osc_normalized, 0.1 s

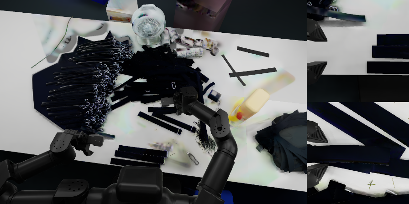R 555 -196 21, 0 0 -100, 98 21 0, 46. L 256 315 111, 0 -1 -100, -100 9 0, 42. Camera 79 -48 1267, 39 1 -92, 5 -100 1

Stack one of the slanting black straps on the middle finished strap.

[0.000, 0.000, 0.000, 0.000, 0.000, 0.000, 0.99, 0.000, 0.000, 0.000, 0.000, 0.000, 0.000, 0.23]
